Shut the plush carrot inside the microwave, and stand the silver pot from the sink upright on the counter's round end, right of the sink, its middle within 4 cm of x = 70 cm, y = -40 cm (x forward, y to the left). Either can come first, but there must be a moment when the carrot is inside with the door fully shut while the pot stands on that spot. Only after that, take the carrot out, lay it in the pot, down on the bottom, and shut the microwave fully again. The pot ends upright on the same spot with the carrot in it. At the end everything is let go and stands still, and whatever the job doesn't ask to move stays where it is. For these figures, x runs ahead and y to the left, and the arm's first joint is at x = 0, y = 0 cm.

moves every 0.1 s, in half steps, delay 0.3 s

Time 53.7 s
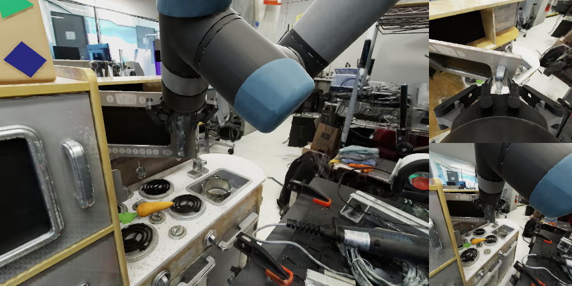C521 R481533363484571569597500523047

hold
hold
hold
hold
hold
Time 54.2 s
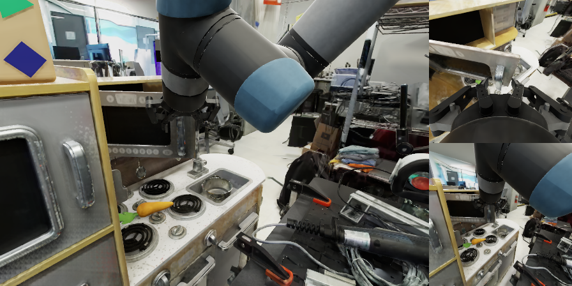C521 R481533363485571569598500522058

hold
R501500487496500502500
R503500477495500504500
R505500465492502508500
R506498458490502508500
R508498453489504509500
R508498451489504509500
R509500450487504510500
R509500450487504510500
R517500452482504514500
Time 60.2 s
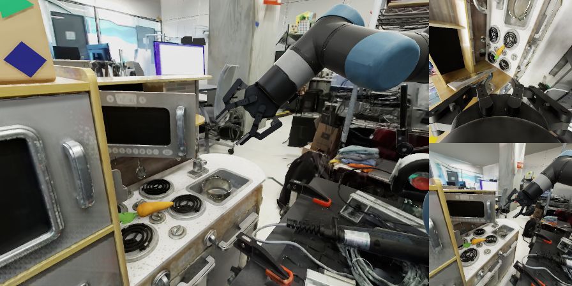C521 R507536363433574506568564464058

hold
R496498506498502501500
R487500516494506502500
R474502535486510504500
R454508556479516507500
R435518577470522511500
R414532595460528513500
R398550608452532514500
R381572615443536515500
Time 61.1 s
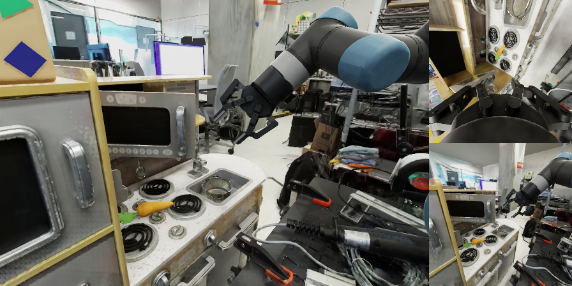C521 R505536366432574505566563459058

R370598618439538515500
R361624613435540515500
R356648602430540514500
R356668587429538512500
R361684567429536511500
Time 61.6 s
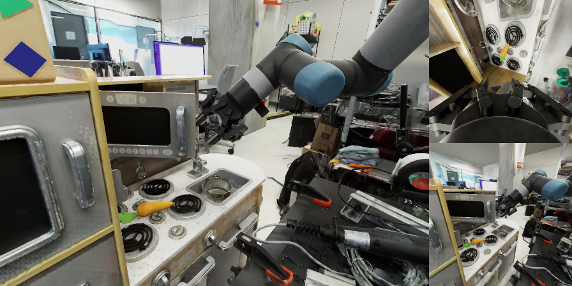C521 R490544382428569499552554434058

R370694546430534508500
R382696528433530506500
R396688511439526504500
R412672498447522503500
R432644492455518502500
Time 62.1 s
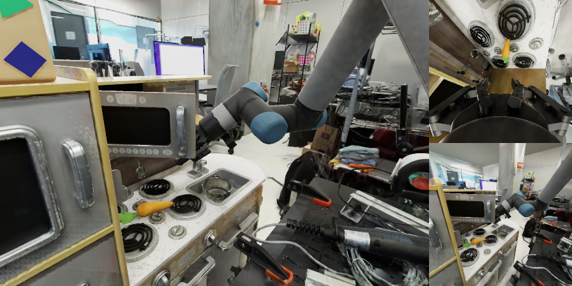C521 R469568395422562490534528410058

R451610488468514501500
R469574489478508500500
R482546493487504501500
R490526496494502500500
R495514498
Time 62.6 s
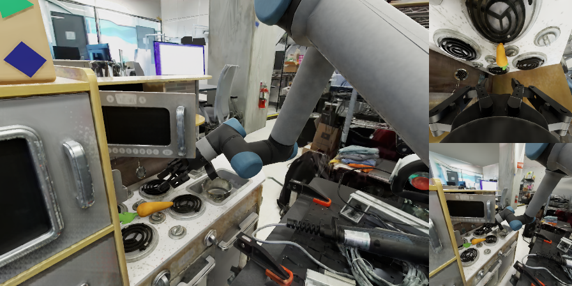C521 R457591395420558483523504403058

R497510497
R497508497
R497506499
R497504499
hold
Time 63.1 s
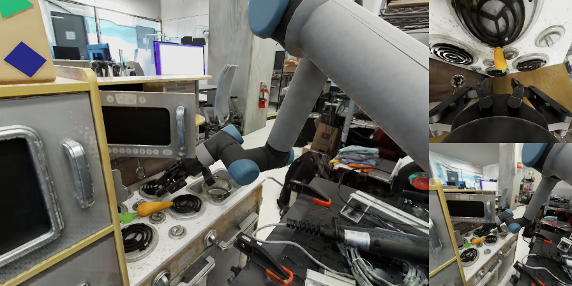C521 R455594395420557482522500402058

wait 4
R495508498
R488518498
R483526496
R479534496
R476538495
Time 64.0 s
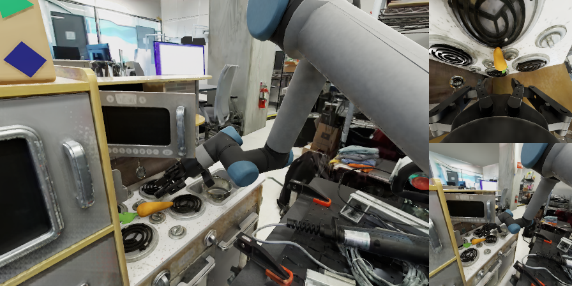C521 R455595395420557482522500402058

R476538495
R481530495
R481530497
R483528496
R483526496
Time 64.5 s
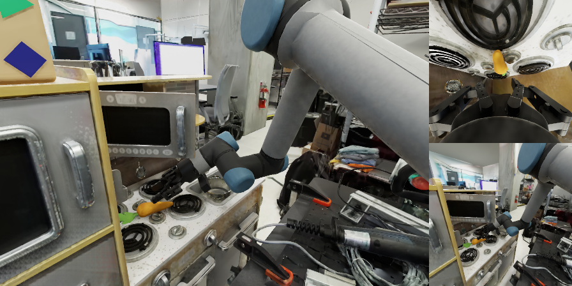C521 R452600394419557482522500402058

R483526496
R486524497
R486524497
R488522497
R488520498
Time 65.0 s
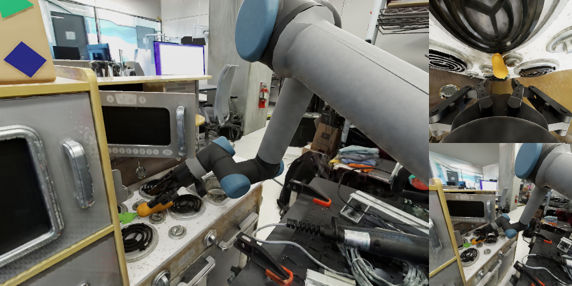C521 R449604393419557482522500402058

R490518498
R490518498
R493516499
R493514499
R493514499
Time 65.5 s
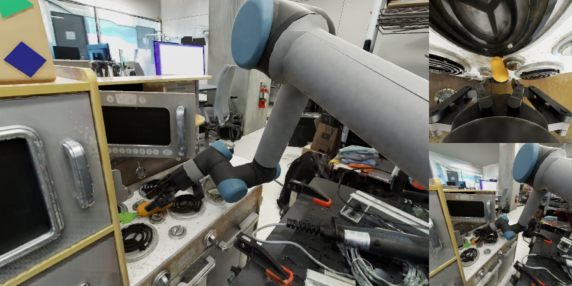C521 R447607393419557482522500402058

R496512500
R496510500
R496510500
R497510499
R497510499
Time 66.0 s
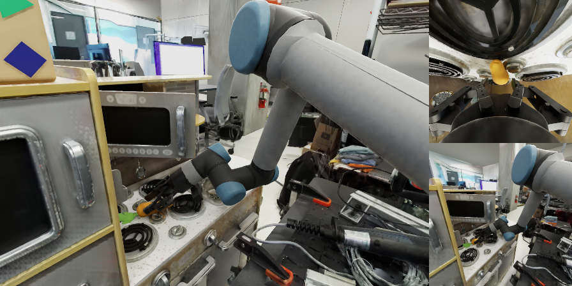C521 R446609393419557482522500402058

R497510499
R497510499
R497510499
R497510499
R497508499
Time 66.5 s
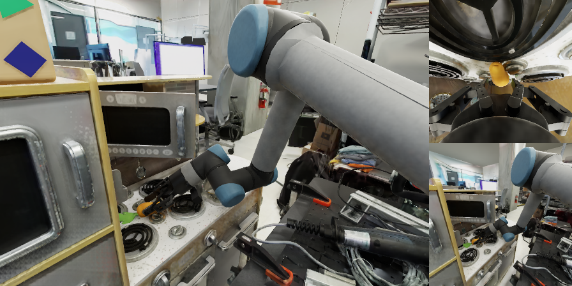C521 R446610392419557482522500402058

R497508499
R497508499
R497508499
R497506499
R498506501
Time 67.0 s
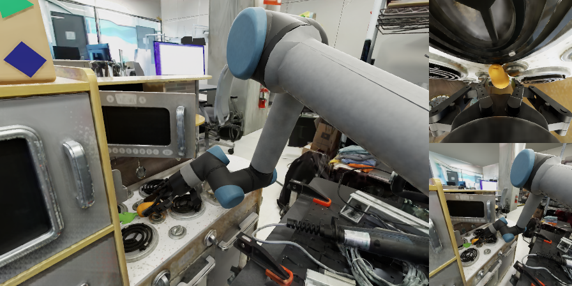C521 R445611392419557482522500402058

hold
hold
hold
hold
hold
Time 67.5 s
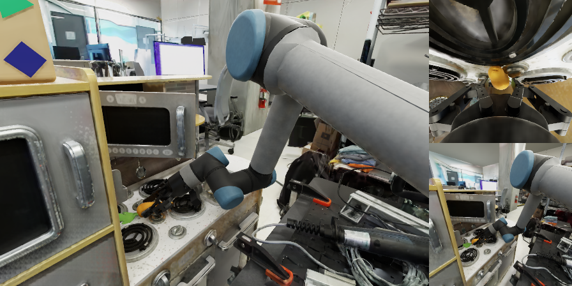C521 R445612392420557482522500402058

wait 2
R500498500500500500460
R500498500500500500460
R500498500500500500460
hold
R500498500500500500460
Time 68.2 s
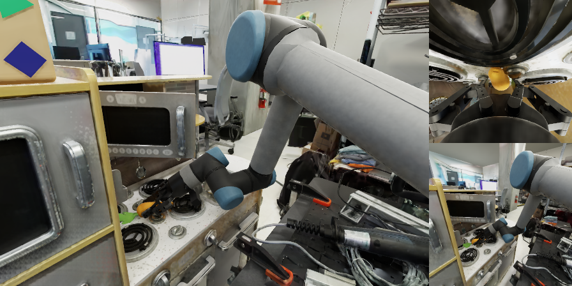C521 R445612392420557482522500402058

R500498500500500500467
R500498500500500500467
R500498500500500500467
hold
hold
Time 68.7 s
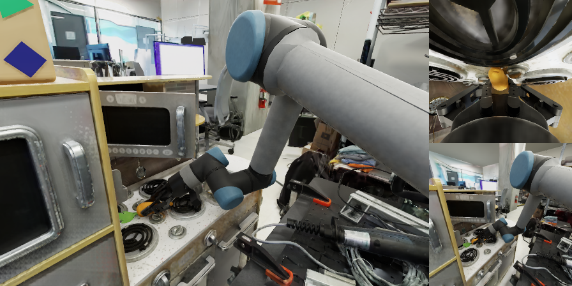C521 R445612392420557482522500402033

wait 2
R502488499
R503478501
R503470501
R503464503
R506460504
R506458504
R506456504
R506456504
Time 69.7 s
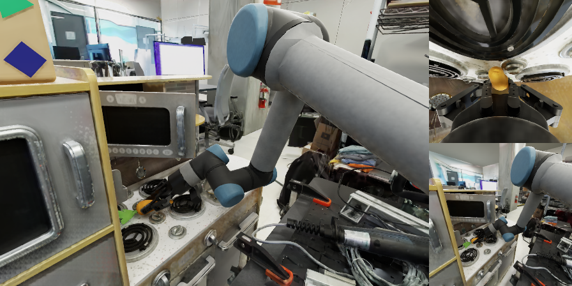C521 R445609392420557482522500402033

R504466505
R504476505
R502486504
R502492504
R502496504
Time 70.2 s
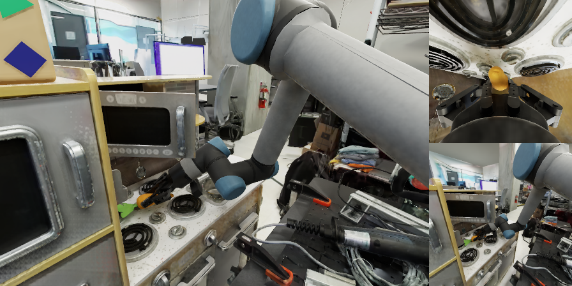C521 R446603392420557482522500402033

R502496504
hold
hold
hold
hold
hold
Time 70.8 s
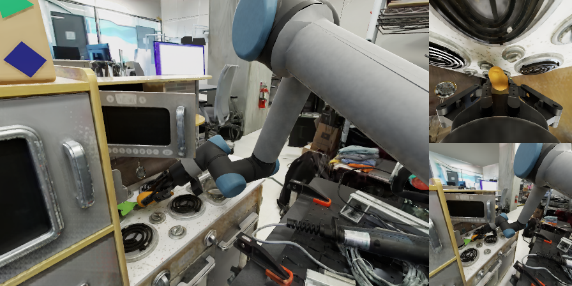C521 R446602392420557482522500402033

hold
R503484501
R512436508503500503490
R525370513509500507490
R543302514515500511490
R560248507520498516490
R551290502516498513490
R563278491519498514490
R567286478519498514490
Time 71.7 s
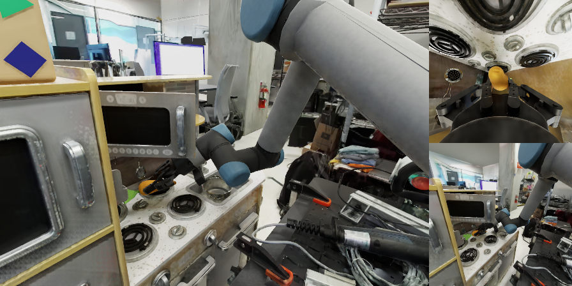C521 R449585394418555485522505402033

R569298469518498512490
R560334468515498511490
R544386475511500506490
R525434483506500504490
R513466490
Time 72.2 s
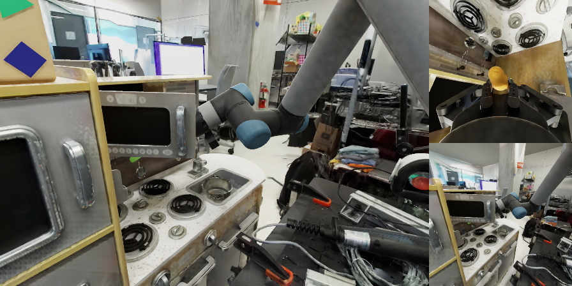C521 R458555393415551488522515404033

R507486495
R503494497
hold
hold
hold
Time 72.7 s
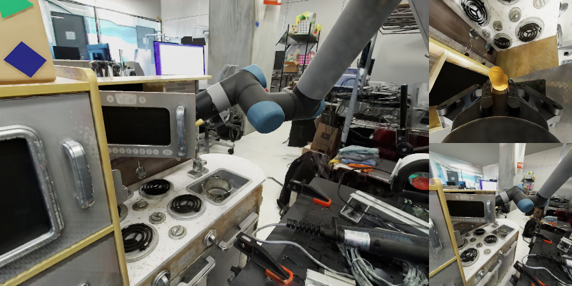C521 R462544390413549490522519404033

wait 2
R488502507
R454506524
R406512544501500497490
R351522558
R301528564
R268534557
R257536542
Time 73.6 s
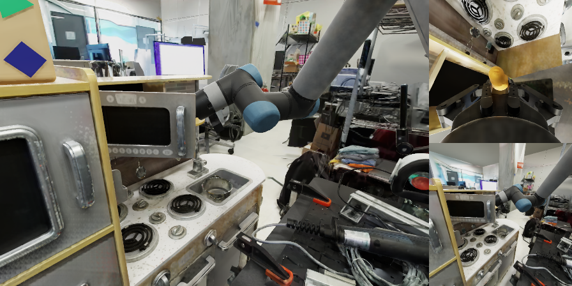C521 R456544393414549490522519404033

R273534524
R319530509499500503490
R376522500
R425518497
R460514497
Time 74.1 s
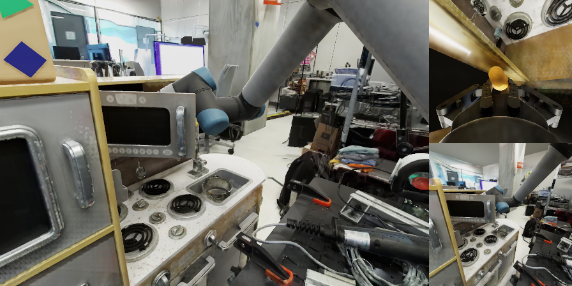C521 R426547401414550490522519404033

R480512498
R490510498
R495508498
R497508499
R497506499
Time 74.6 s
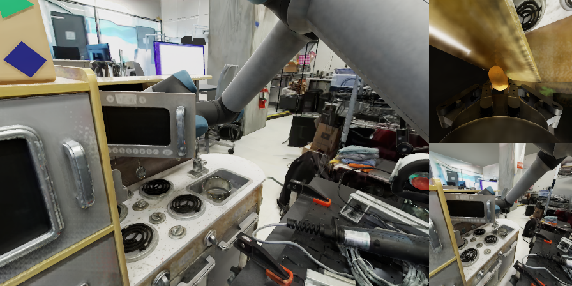C521 R414549401413549490522519404033

hold
hold
hold
hold
hold
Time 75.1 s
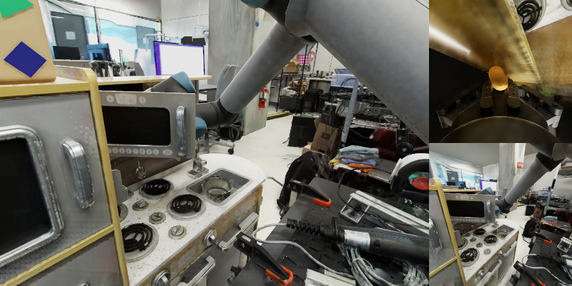C521 R414550400413549490522519404033

R503498501500500500525
R502498499500500500525
R502498499500500500525
R500498500500500500525
R500498500500500500522
R500498500500500500507
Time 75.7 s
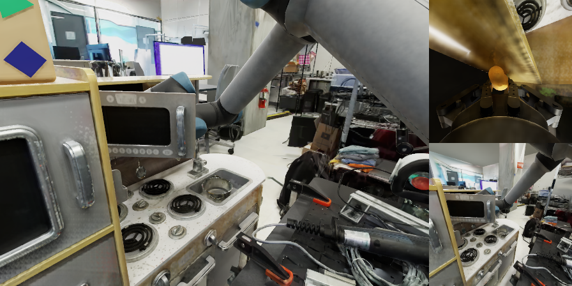C521 R413550400413549490522519404034

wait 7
R513494499
R523490497502498499500
R533486495
R538484493504498498500
R543484493
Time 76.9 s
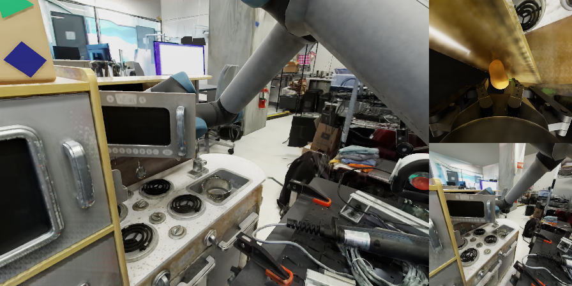C521 R414550400413549490522519404058

R544484492503498497500
R544484492503498497500
R546484491503496497500
R546484491
R546484491504496498500
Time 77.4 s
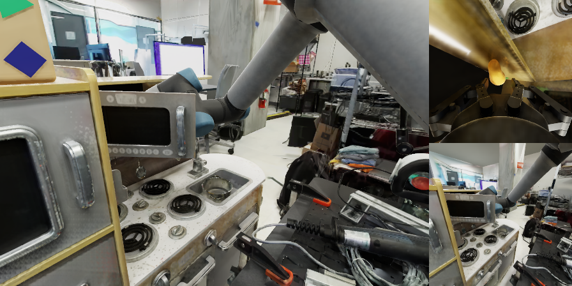C521 R420547399414550490523520405058

R546484491
R544484492504498498500
R544484492504498498500
R544482492503498497500
R546482491503498497500
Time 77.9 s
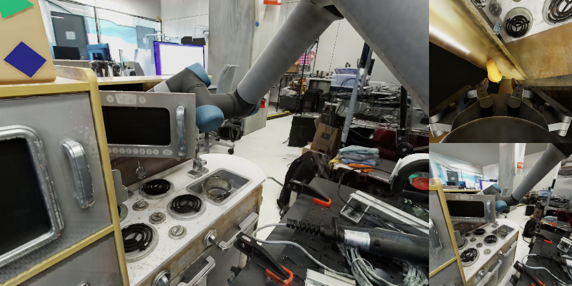C521 R426545398415551489525521405058

R546482491503496497500
R546484491
R546484491504496498500
R544482492505496496500
R544482490507496495500
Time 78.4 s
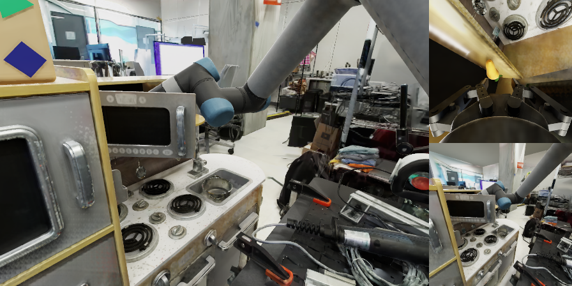C521 R434542396416553489526522406058

R544480490508494494500
R543478488510492493500
R541476489511490491500
R540474487515488489500
R538472486516486487500
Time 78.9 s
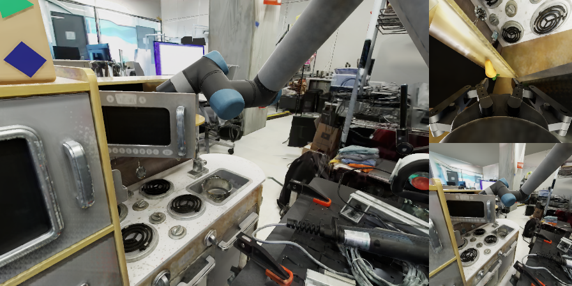C521 R439540395417555488529524407058

R536472487520484485500
R533470486521480483500
R531468485523478482500
R528466484525476481500
R526464485528476479500
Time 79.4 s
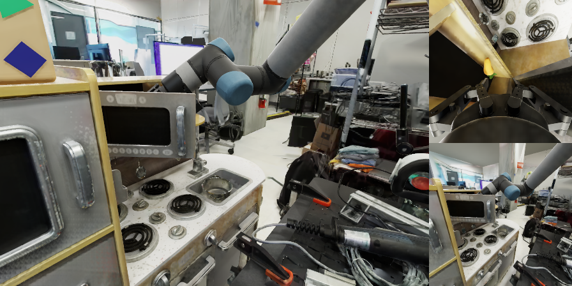C521 R446535393422561488537530412058

R523462484529474477500
R522460484531474476500
R521458483531472476500
R519458483531472476500
R519458483531472476500
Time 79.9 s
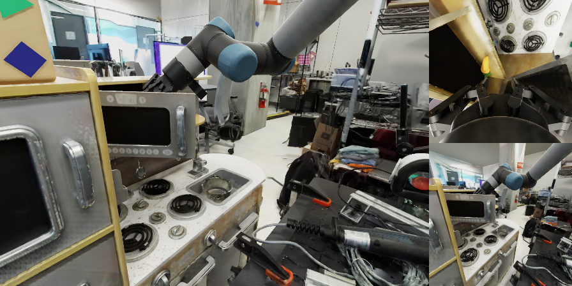C521 R450530390431571487551536422058

R519458483531472476500
R519456483531472476500
R519456483531472476500
R519456483531472476500
R518456486531472476500
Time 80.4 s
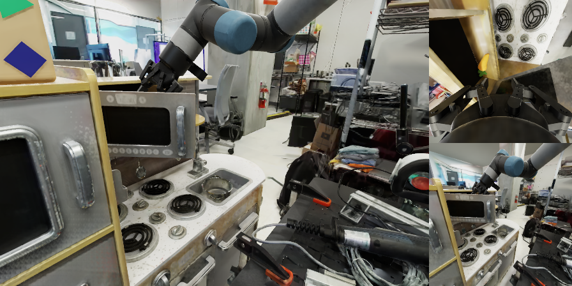C521 R453525388441580490565540435058

R518456486532472478500
R518456486532472478500
R518456486532472478500
R518456486531472476500
R518456486533472475500
